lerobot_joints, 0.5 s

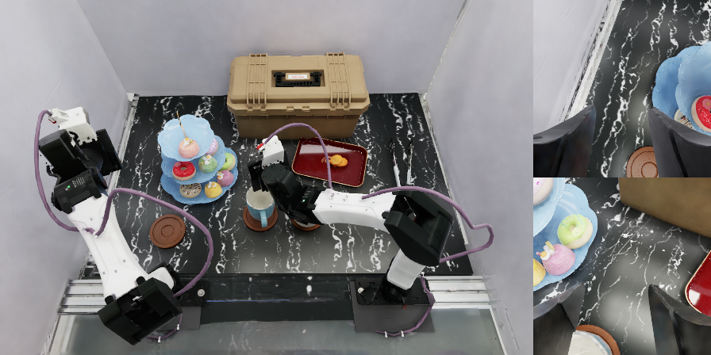R joints 60 97 56 19 35 11, 320 44 154, 89 35 -30, 38 -93 4, 60. L joints 34 60 67 -38 14 8, 277 443 286, 84 27 -48, 31 -95 1, 49. Camera -184 20 947, 51 2 -86, -1 -100 -3
{"right_j1.pos": 59.7, "right_j2.pos": 97.1, "right_j3.pos": 56.2, "right_j4.pos": 18.7, "right_j5.pos": 35.3, "right_j6.pos": 10.8, "right_grip.pos": 67, "left_j1.pos": 34.3, "left_j2.pos": 59.7, "left_j3.pos": 66.8, "left_j4.pos": -37.6, "left_j5.pos": 14.2, "left_j6.pos": 7.8, "left_grip.pos": 54}

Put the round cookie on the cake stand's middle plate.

{"right_j1.pos": 47.2, "right_j2.pos": 88.1, "right_j3.pos": 45.3, "right_j4.pos": 25.3, "right_j5.pos": 19.3, "right_j6.pos": 5.7, "right_grip.pos": 67, "left_j1.pos": 34.3, "left_j2.pos": 59.7, "left_j3.pos": 66.8, "left_j4.pos": -37.6, "left_j5.pos": 14.2, "left_j6.pos": 7.8, "left_grip.pos": 55}
